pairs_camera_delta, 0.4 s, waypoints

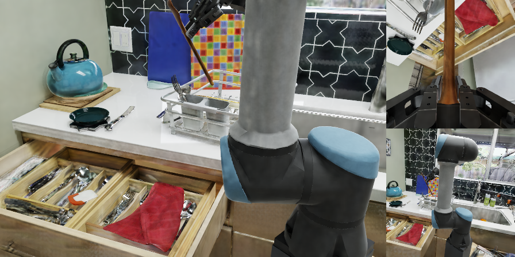R -7 -262 927, -64 76 9, 39 42 -82, 21. Camera 749, 0 -90 -43

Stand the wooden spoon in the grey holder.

position x=+44 y=+8 z=-22 rotation rx=-3.1 ry=+3.4 rz=+18.4 grip=-21
